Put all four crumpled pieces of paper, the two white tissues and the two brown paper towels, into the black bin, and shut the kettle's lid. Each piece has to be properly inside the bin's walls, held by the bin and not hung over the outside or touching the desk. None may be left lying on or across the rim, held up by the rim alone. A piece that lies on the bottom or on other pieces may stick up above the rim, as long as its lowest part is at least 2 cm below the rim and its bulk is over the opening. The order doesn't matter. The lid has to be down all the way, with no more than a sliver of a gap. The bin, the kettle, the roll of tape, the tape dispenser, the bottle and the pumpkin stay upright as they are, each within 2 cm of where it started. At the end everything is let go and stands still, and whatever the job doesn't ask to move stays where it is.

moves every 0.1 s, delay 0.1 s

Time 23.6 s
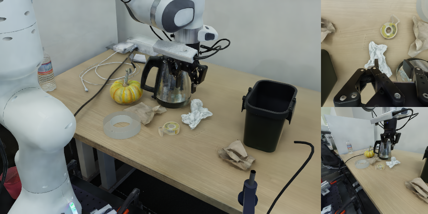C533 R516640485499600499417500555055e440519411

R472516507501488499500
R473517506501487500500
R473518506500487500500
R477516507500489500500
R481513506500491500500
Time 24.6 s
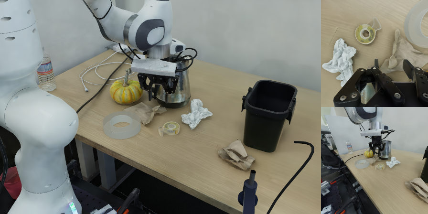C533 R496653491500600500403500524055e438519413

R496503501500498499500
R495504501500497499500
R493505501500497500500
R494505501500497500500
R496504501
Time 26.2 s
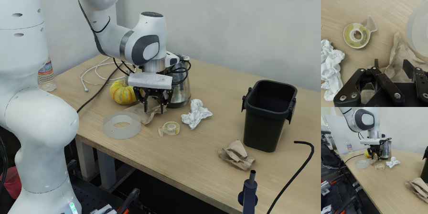C533 R492665491500600499402500519055e442521419

R500508500
R500507500
R500507500
R500505500
R500504500500499500460
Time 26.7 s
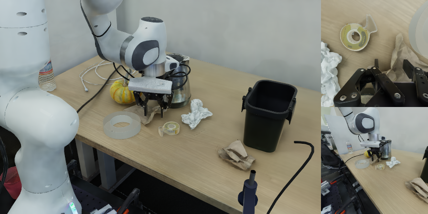C533 R492668491500600499402500519055e443522421

R500502500500499500460
R500501500500500500460
R500501500500500500460
R500500500500500500468
R500500500500500500477
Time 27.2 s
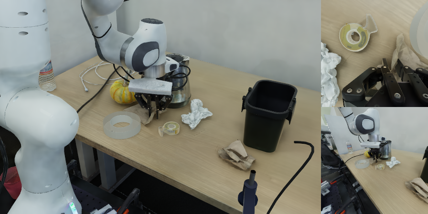C533 R492669491500600499402500518013e444523422

R500500500500500500487
R500500500500500500489
R500500500500500500489
R499487495500500500489
R499473490
R511455487
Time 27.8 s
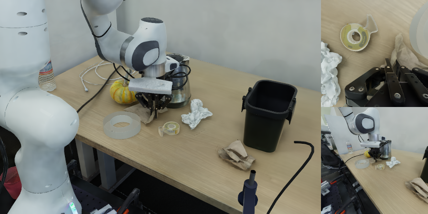C533 R492664490500600500402500519011e442522419

R523450487500499500490
R535456488
R537463490499498501490
R539468490
R541468489
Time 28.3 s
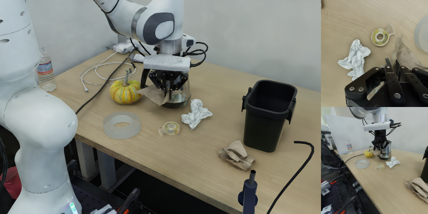C533 R509642484500600500401500517011e438518409

R536475490
R532481492
R529485493499498500490
R531485491
R531484490
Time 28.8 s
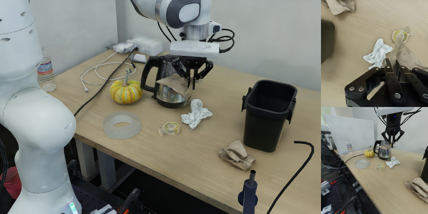C533 R526631480500600500401500515011e441519409

R531485490
R532487491
R532488491
R532489491500499501490
R532490491
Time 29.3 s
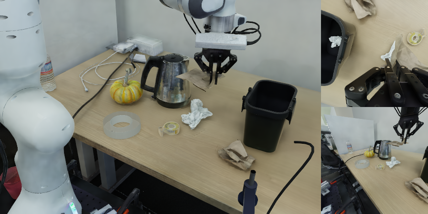C533 R543625475500600500401500515011e448521412

R533490490
R533491490500499500490
R533493490
R533494490
R534495489
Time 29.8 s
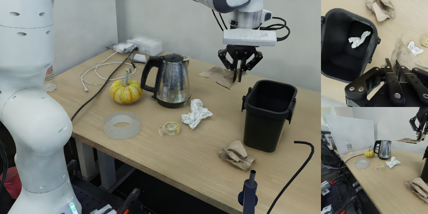C533 R560621470501600500401501514011e456525416

R534496489500499501490
R533497490
R530498491
R520499494
R515500495500499500490
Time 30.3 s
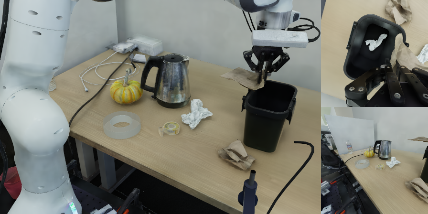C533 R576620466500600500401500513011e466531420

R514500495
R515501494
R512502495
R509501497
R508500497
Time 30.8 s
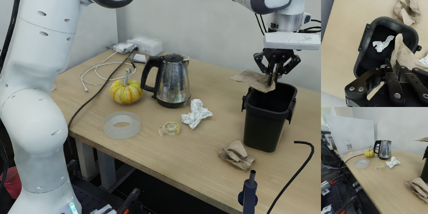C533 R582621464501600500401501512011e471534421

R507500496
R507500496
R507500497
R506500498
R503501498
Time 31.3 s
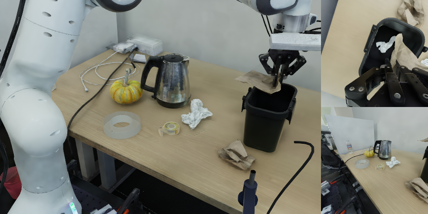C533 R586621463501600500401501512011e473536422

hold
hold
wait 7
R500514499
R499529498
R500539498
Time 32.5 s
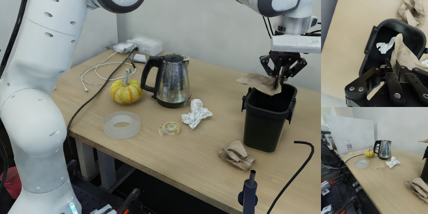C533 R585626462500600500401500512011e474537422

R501524500
R499515502
R497514502
R497521501
R499518502
